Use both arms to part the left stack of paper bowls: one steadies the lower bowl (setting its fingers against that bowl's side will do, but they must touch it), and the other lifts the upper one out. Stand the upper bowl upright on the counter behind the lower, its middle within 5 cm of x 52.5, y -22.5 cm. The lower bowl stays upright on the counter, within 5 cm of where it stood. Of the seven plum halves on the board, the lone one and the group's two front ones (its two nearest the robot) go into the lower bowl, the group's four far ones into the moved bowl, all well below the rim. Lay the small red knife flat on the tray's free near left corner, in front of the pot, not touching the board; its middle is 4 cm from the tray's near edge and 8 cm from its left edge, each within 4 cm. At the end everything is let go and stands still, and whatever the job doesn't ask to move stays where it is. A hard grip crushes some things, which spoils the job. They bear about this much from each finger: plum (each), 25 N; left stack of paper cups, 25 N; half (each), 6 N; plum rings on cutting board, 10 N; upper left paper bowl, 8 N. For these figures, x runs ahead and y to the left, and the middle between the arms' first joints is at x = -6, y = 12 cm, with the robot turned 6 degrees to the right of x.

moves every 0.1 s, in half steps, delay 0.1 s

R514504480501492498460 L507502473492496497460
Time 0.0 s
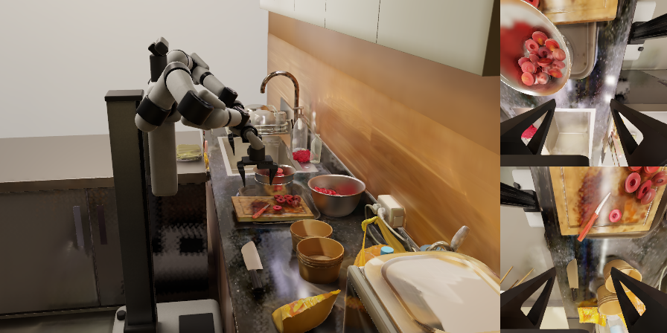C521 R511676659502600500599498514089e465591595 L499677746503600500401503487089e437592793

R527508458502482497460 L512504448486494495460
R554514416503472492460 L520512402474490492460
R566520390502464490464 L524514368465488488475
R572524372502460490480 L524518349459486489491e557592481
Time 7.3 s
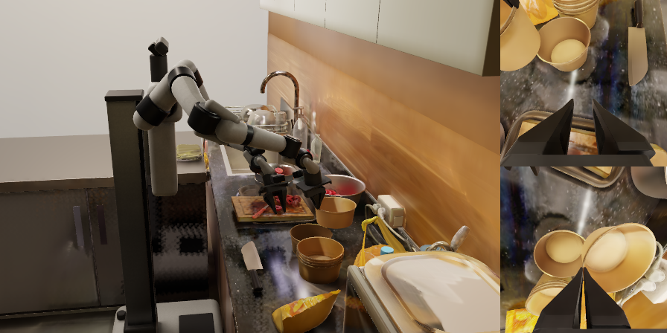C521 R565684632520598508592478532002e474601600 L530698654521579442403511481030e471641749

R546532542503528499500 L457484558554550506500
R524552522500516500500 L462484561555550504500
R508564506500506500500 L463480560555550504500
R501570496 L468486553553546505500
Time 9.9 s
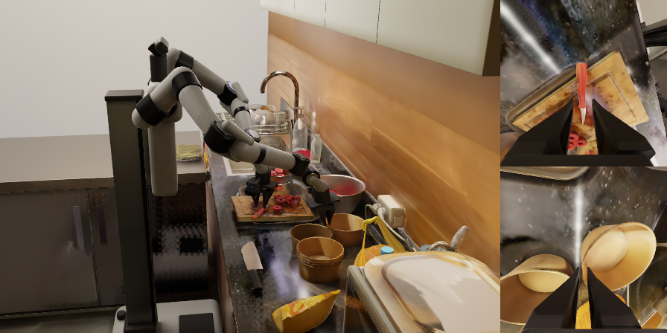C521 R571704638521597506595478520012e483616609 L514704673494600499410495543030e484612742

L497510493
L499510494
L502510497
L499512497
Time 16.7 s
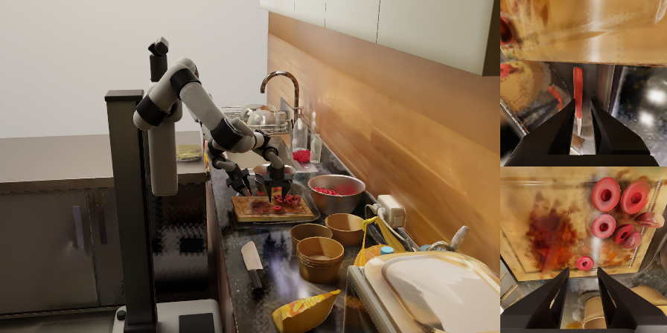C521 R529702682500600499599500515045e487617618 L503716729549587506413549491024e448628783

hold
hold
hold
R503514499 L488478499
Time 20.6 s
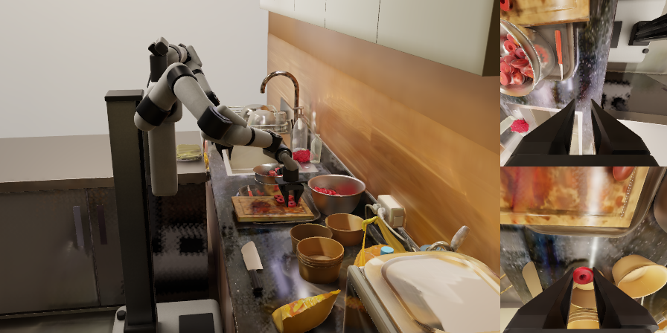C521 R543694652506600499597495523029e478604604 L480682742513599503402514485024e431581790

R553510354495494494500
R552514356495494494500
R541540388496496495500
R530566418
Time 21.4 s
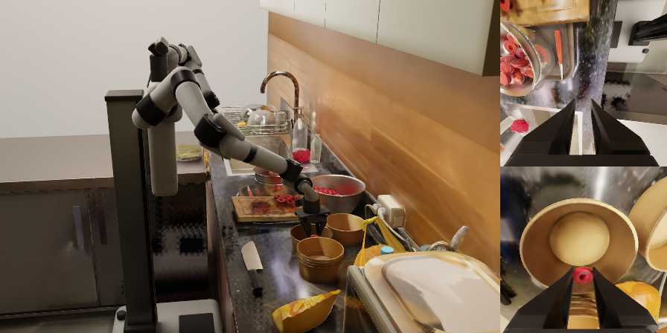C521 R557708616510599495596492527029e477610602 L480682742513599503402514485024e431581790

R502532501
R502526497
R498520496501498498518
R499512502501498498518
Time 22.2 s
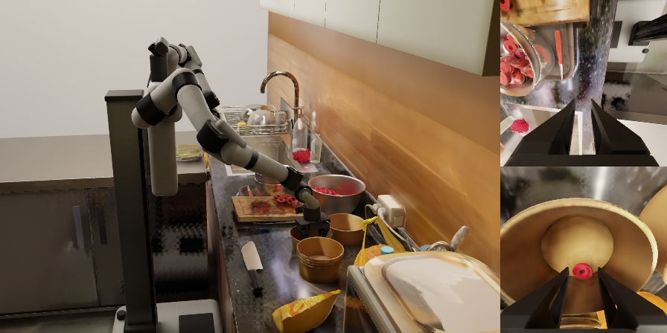C521 R558713617511599495596491528046e478615604 L480682742513599503402514485024e431581790

R499506497
R498504499
hold
hold
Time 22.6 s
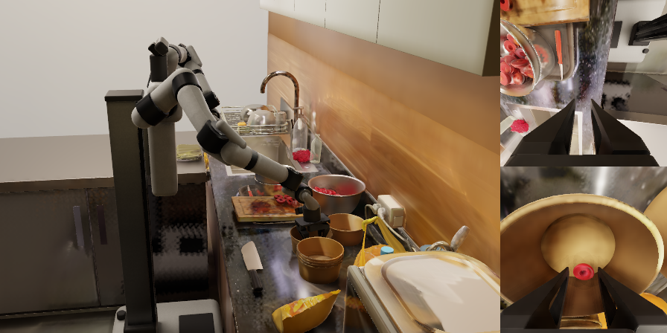C521 R558714616511599495596491528046e478614604 L480682742513599503402514485024e431581790

hold
R499476502
R497452501
R493410510
R495380511
R486406559502490501500
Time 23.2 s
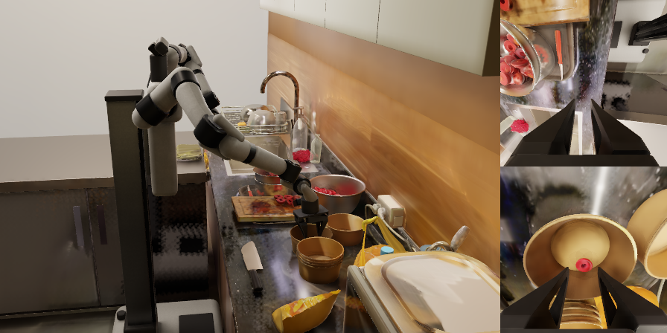C521 R556704619510599496595491529046e476609601 L480682742513599503402514485024e431581790

R475448599505480506500
R456490633509476511500
R454502641509476511500
R461496636508476510500
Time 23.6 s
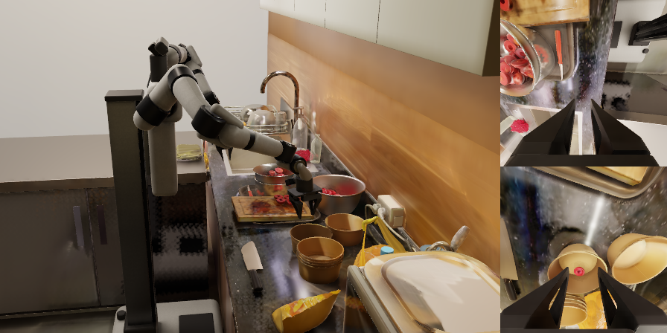C521 R551695638507600501591493540046e476603601 L480682742513599503402514485024e431581790

R468488634507476507500
R467490635507476507500
R461494636506476509500
R461496636506476509500
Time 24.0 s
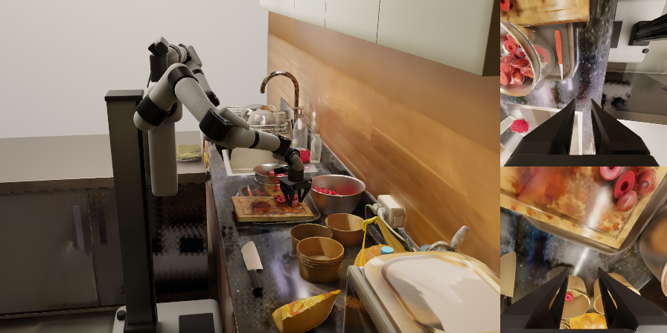C521 R544695664500600508584496554046e481607607 L480682742513599503402514485024e431581790

R462492639507474507500
R466494623507478507500
R470496606504480508500
R480514571503486507500
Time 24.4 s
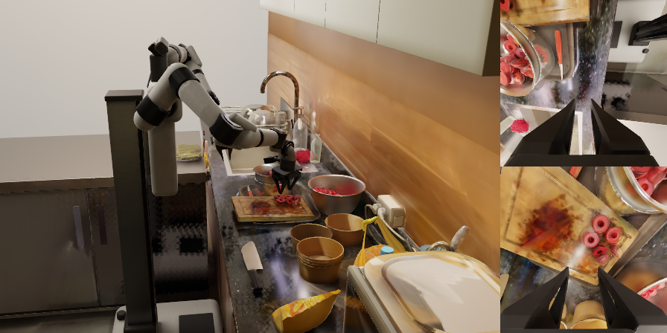C521 R536694693493599513573496568046e487613617 L480682742513599503402514485024e431581790

R484528547502492504500
R487536522
R490538508
R496528502
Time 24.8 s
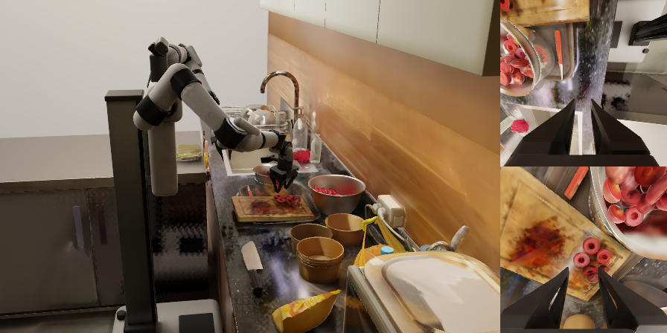C521 R535699699491599514571497571046e489617622 L480682742513599503402514485024e431581790

R496522502
R496512502
R498506499
hold
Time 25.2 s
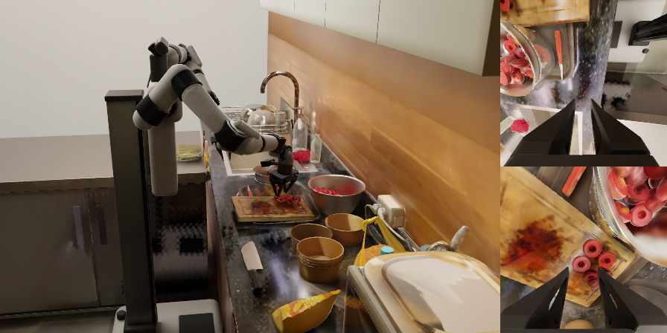C521 R535702699491599514571497571046e489620623 L480682742513599503402514485024e431581790

hold
R496514499503498499500
R490528500507496497500
R490536498
R493536495
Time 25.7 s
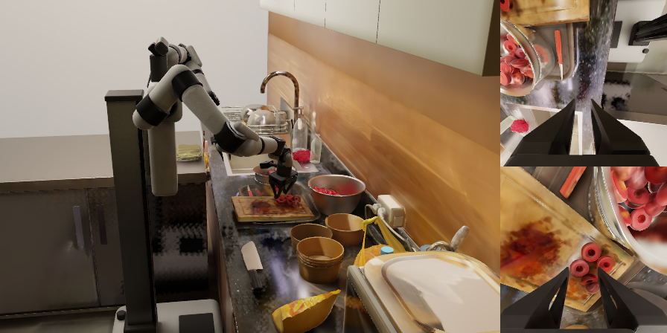C521 R534705701492598517569493572046e489621623 L480682742513599503402514485024e431581790

R501526496
R498514503
R498504506501498498484
R500502500500500500484
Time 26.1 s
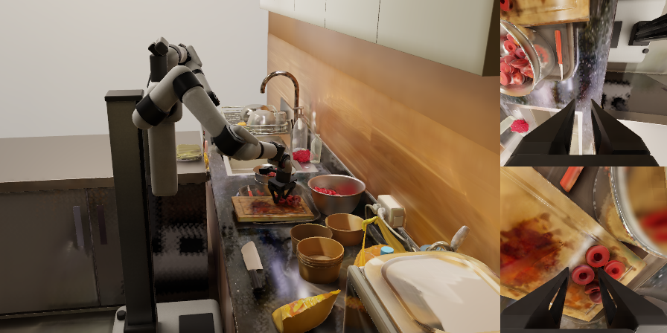C521 R534709700492598517569494572043e489623624 L480682742513599503402514485024e431581790

R499502497500500500492
R498502496
R497494498
R496486499
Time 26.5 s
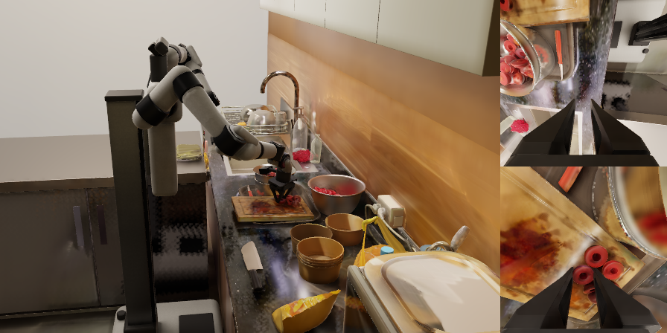C521 R534709700492598517569493572031e488623623 L480682742513599503402514485024e431581790

R498468496
R497452498
R505448496
R503456495
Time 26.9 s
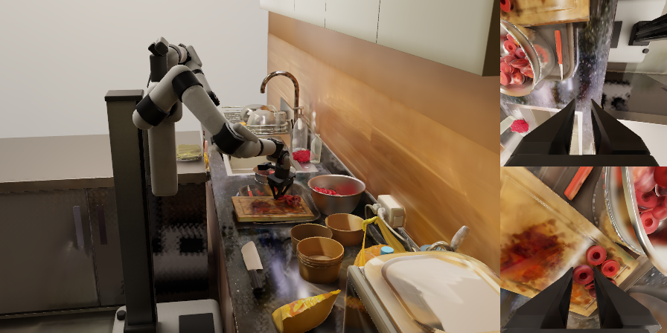C521 R533703700492598518568492573031e488621622 L480682742513599503402514485024e431581790

R502476494
R503488495
R501494496
R501496496
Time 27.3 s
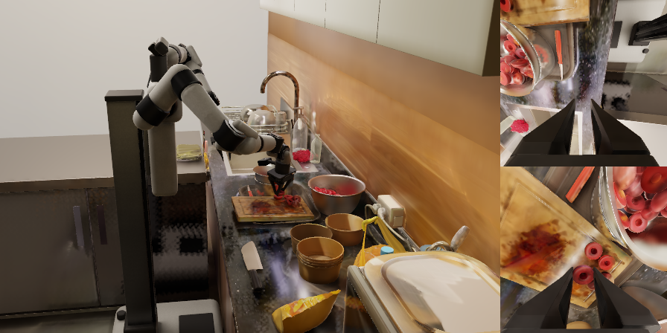C521 R533701700492598517569493572031e488619621 L480682742513599503402514485024e431581790

R501496496
R501494498
R501494498
hold
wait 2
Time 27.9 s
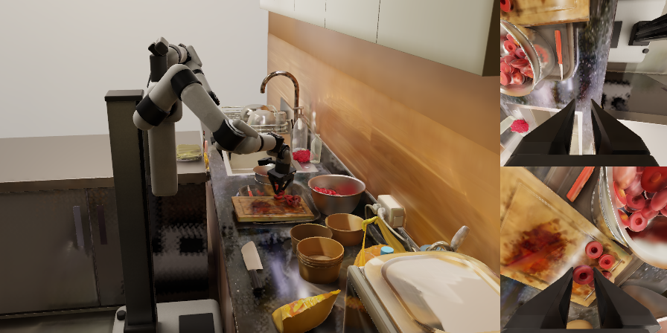C521 R533700699492598517569493572031e488617620 L480682742513599503402514485024e431581790

hold
R506492480498500499500
R514482459497498498500
R530476418495496494500
R540472394494496491500
R547484372492496490500
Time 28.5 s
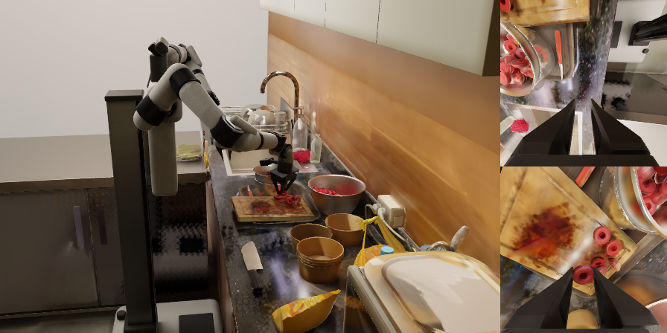C521 R536697689494599514567494574031e486614615 L480682742513599503402514485024e431581790

R548494368492496490500
R549500366492496490500
R547502362492496490500
R549500363492496490500
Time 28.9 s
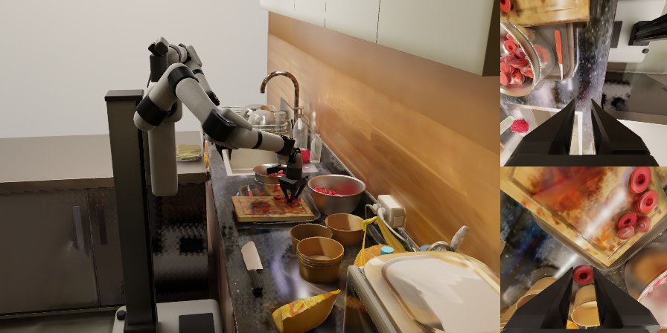C521 R544695664499600509564494577031e482607607 L480682742513599503402514485024e431581790

R546502367492496490500
R545508368494496491500
R540512369493494493500
R527540395493496495500
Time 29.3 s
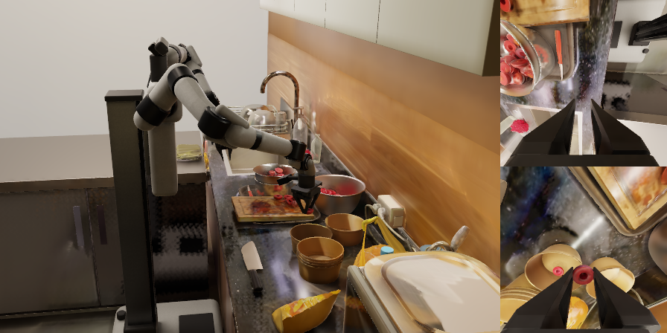C521 R555694638506600504560493580031e479605604 L480682742513599503402514485024e431581790

R519562428497498498500
R505574472
R496572502
R495556511
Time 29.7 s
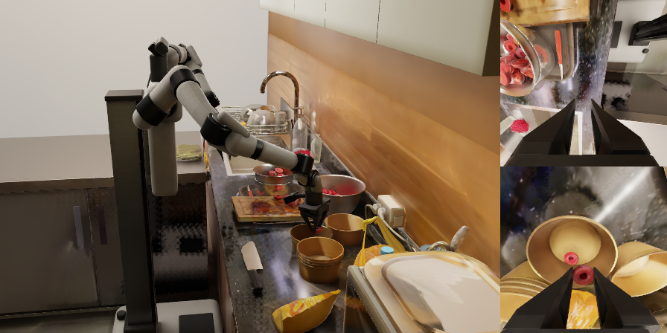C521 R559705623509600500559495580031e481611606 L480682742513599503402514485024e431581790

R497542508
R498534503
R496528499
R494518505502498501515
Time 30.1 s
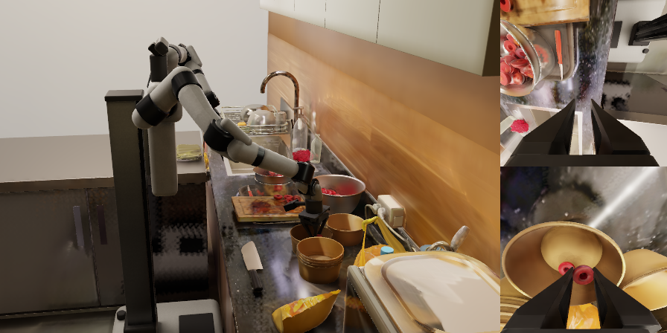C521 R560710624509600500559495580031e483615608 L480682742513599503402514485024e431581790

R495512504503498499515
R497508501503498499509
R494508501
R494508498
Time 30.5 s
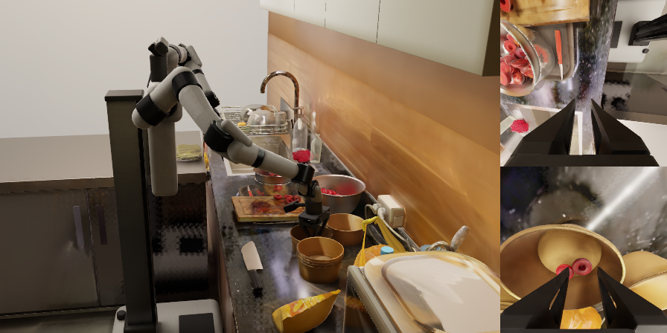C521 R560710624509600501559494581045e483616609 L480682742513599503402514485024e431581790

R493508500
R496506499
R497504501
hold
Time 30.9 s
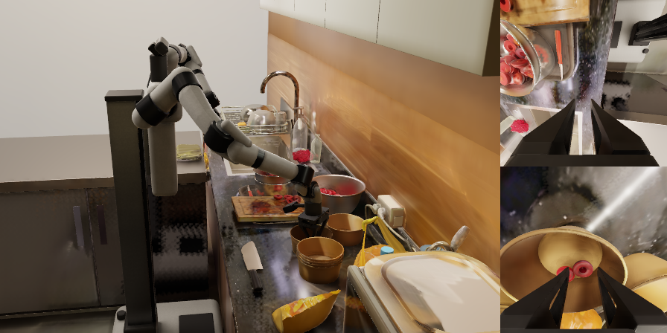C521 R559711624509600502559493581045e482616608 L480682742513599503402514485024e431581790

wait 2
R498474499
R497446501
R496412524499502502500
R496388544499504502500
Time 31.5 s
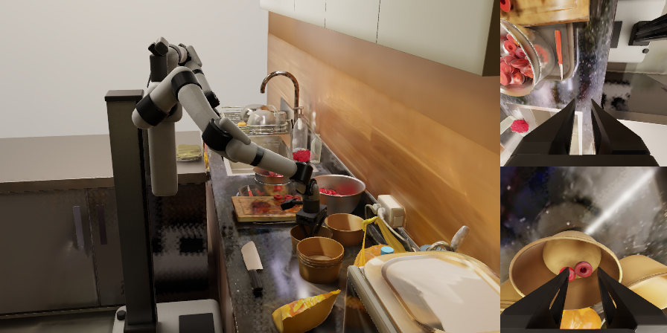C521 R557707626507600503558493581045e481613607 L480682742513599503402514485024e431581790

R491422594502504504500
R481468626503504507500
R467502650506502512500
R463504659508502513500
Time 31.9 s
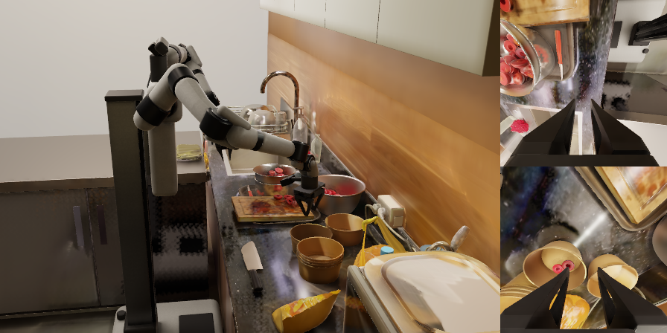C521 R554695644504600504562494578045e481606606 L480682742513599503402514485024e431581790

R473494652505504511500
R473494652505504511500
R469494656506502512500
R468494655506502512500
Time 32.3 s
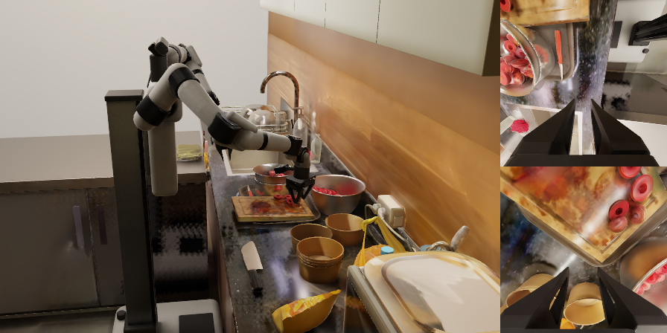C521 R549696673496600509565496576045e486611614 L480682742513599503402514485024e431581790

R466494647506502512500
R469496636506502512500
R474512601503502509500
R480528571502504508500
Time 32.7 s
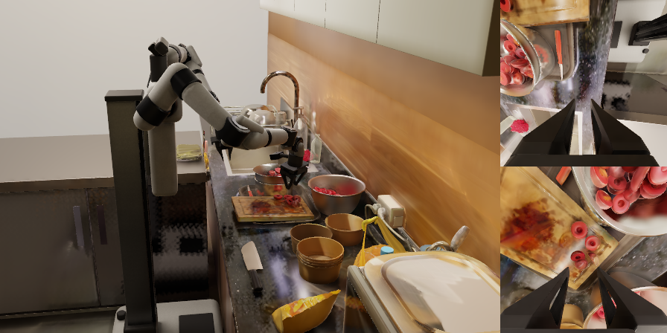C521 R544694702490599514566496575045e492617627 L480682742513599503402514485024e431581790

R488536535499502504500
R494540513
R496532502
R497524501
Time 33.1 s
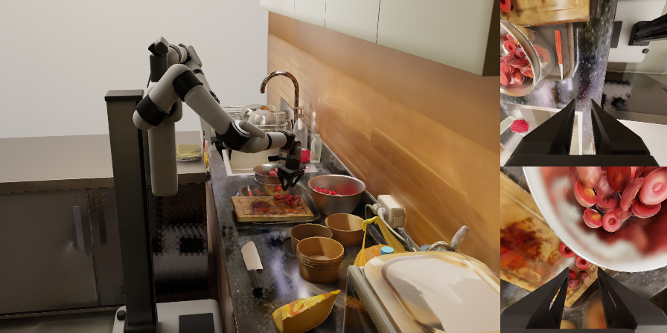C521 R542702708488598514568498573045e493622634 L480682742513599503402514485024e431581790

R497512505
R498504503
hold
hold
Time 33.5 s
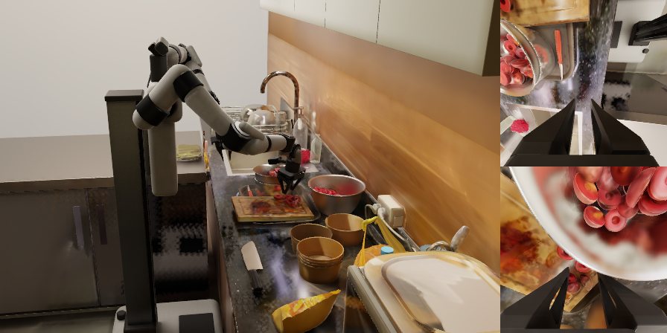C521 R542703709488598514568498574045e493624635 L480682742513599503402514485024e431581790

hold
R496514502502500501500
R495526507503498502500
R495534504
R496532502
R502518504
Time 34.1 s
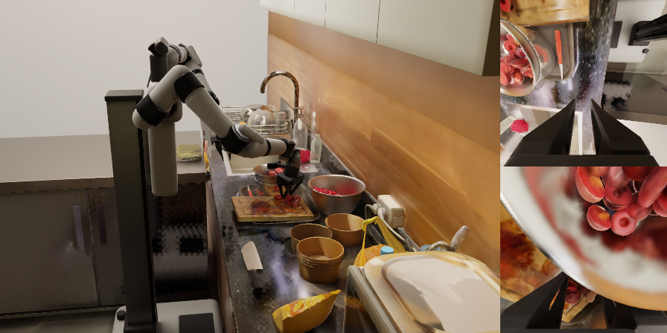C521 R541709709486598515567498575045e493626636 L480682742513599503402514485024e431581790

R502510504
R502502504500500500485
R501498503500500500485
R502498501500500500491
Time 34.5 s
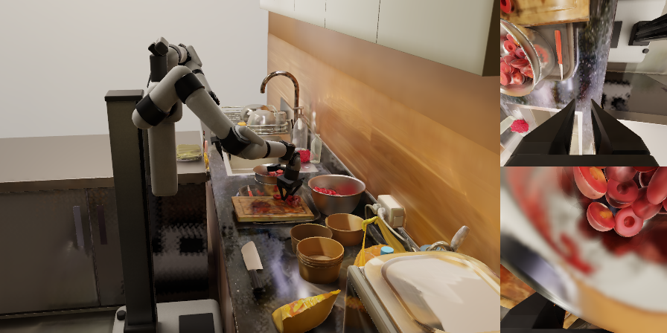C521 R541711709486598515567498575031e492627637 L480682742513599503402514485024e431581790

hold
R502490501
R502482501
R501466498
R500448500
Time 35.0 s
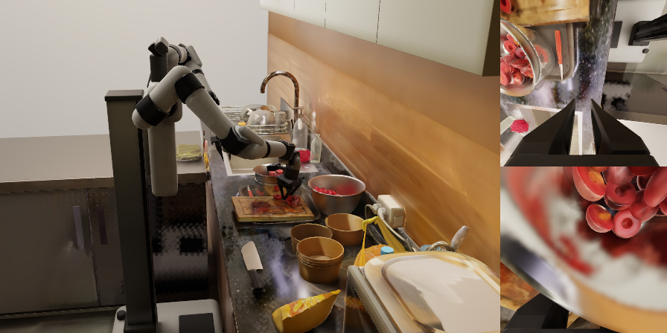C521 R540710710486598515566498575031e493627637 L480682742513599503402514485024e431581790

R505448496
R504456498
R502478497
R502490497
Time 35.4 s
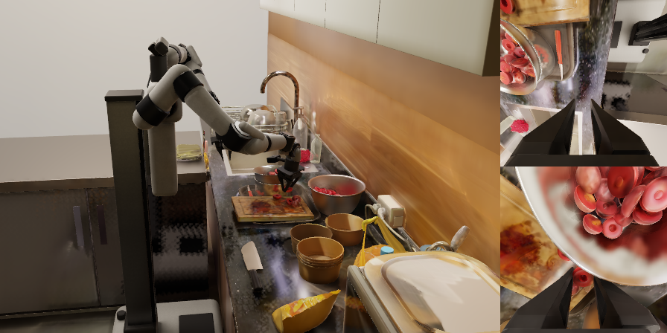C521 R541702710487598516566497575031e493623634 L480682742513599503402514485024e431581790

R499496497
R499496497
R499496497
R499496497
R501496498
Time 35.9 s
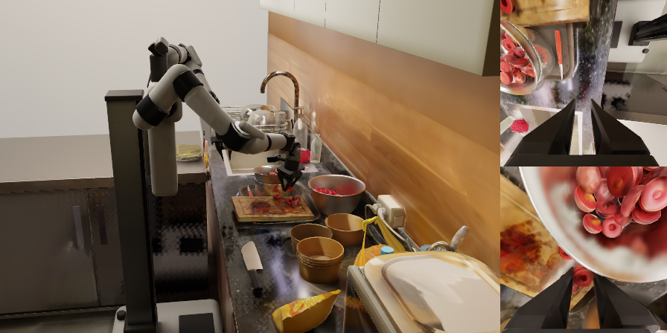C521 R541701710487598515566497575031e493623634 L480682742513599503402514485024e431581790

hold
hold
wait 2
R504490476499504494500
R509478455497506491500
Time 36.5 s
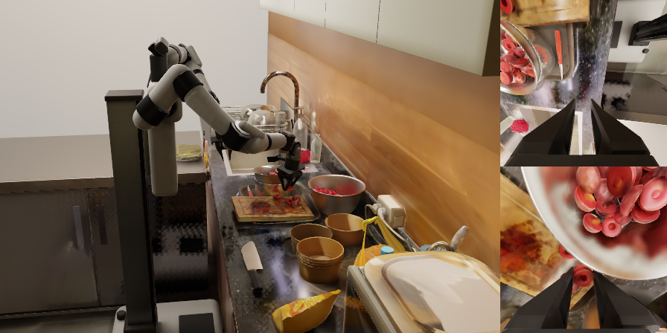C521 R541700709487598515567497574031e492621631 L480682742513599503402514485024e431581790

R532474412494510481500
R548474385493514475500
R561486367489516473500
R567498364488516472500
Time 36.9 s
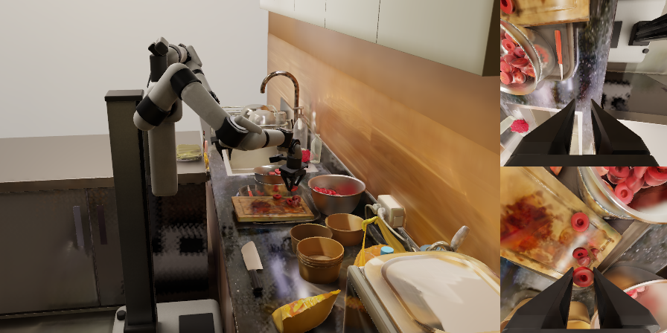C521 R546695693500599512571492570031e490616622 L480682742513599503402514485024e431581790

R573504373491516472500
R578502381491514472500
R592502389489514473500
R603502394489514473500
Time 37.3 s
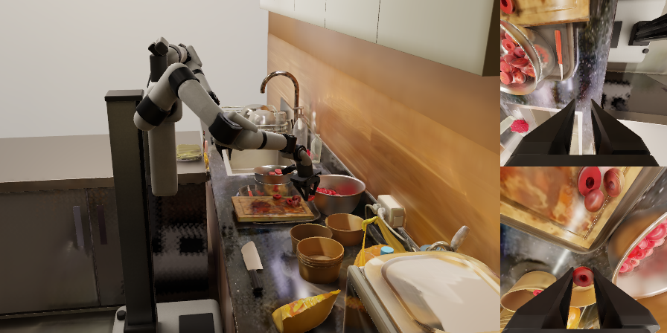C521 R561694669520598503575483563031e486611614 L480682742513599503402514485024e431581790

R606506400492514473500
R599516410493514475500
R579540438494510481500
R565560460495506487500
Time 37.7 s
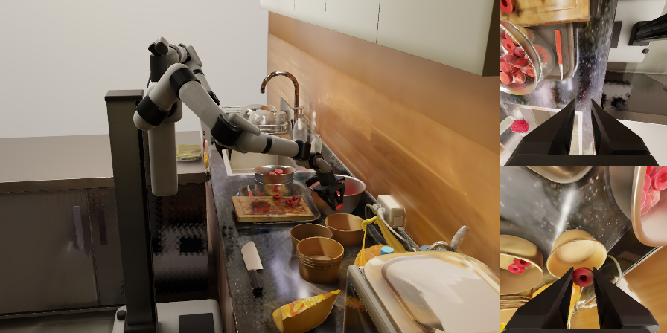C521 R584694647538592492578472556031e488613617 L480682742513599503402514485024e431581790

R535574488
R515576503
R508560510
R505548511
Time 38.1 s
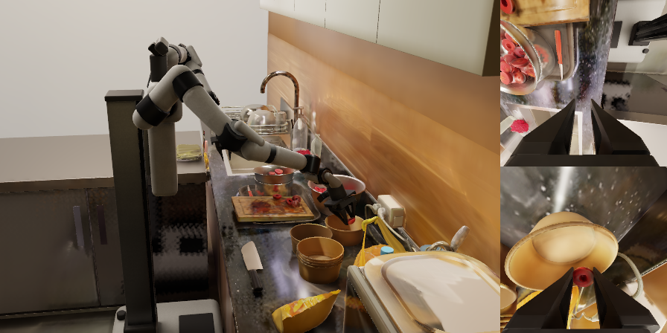C521 R592706641542590489578470555031e492621627 L480682742513599503402514485024e431581790

R502536511
R499532509
R495522507502496501518
R494516505502498501518
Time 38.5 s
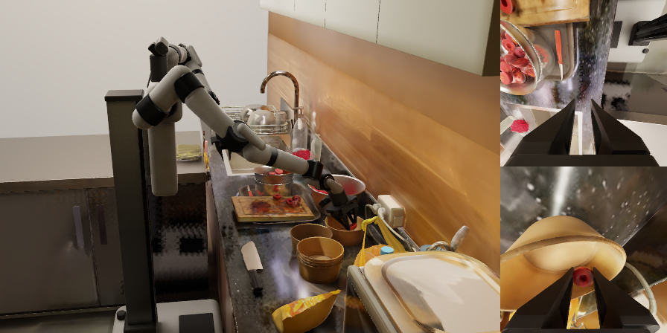C521 R594710642542590490578470555037e494623633 L480682742513599503402514485024e431581790

R493512503502498501511
R493510503
R493510503
R494510501
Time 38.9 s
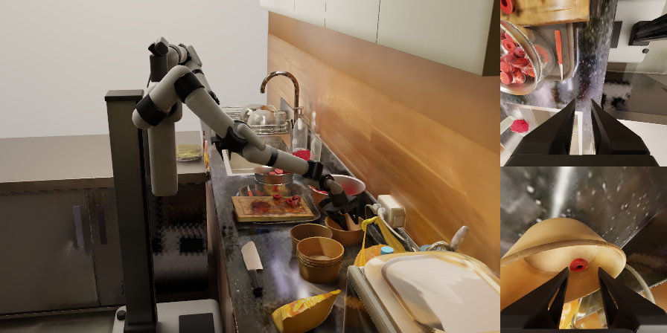C521 R594710642542590491578469555047e494624633 L480682742513599503402514485024e431581790

R496510502
R496508499
hold
hold
